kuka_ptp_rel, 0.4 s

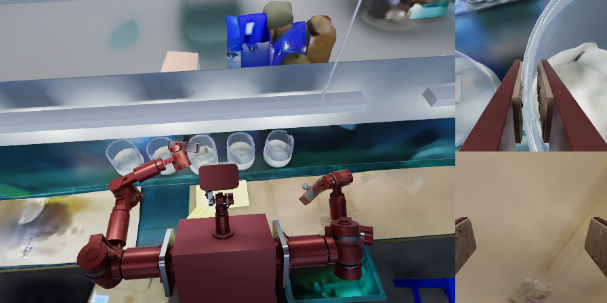R joints 159 -59 -87 -115 38 133 -25, 338 -427 104, 25 -1 -97, 59 -79 16, 74. L joints -23 84 -12 -77 -42 82 -58, 621 168 203, 61 -5 -79, -18 -98 -8, 7. Camera -180 -13 1280, 57 -2 -82, -6 -100 -2

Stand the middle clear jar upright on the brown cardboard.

L: PTP_REL {A1 -2.51, A2 7.05, A3 7.26, A4 -13.99, A5 -10.87, A6 -11.30, A7 16.12}
L: GRIP(0.0)
